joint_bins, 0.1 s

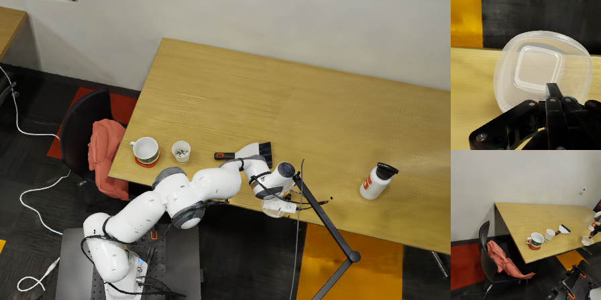R joints -67 48 -3 -86 4 134 -59, 247 -658 100, -1 3 -100, 25 97 2, 0. Camera -403 -391 1928, 45 -3 -89, -7 -100 0

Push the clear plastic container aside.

127 133 128 130 129 130 128 0
